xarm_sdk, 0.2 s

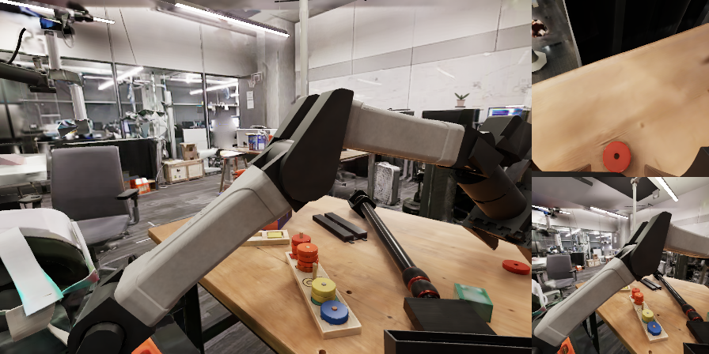R 589 -264 39, 69 -32 -65, -41 -91 0, 58. Camera -11 -314 276, 63 75 -21, 76 -64 -3
arm.set_servo_cartesian([588.7, -264.2, 39.0, 179.9, -49.8, -24.4])
arm.set_gripper_position(671)

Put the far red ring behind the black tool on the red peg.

arm.set_servo_cartesian([595.5, -265.7, 27.4, 179.8, -49.8, -23.9])
arm.set_gripper_position(673)
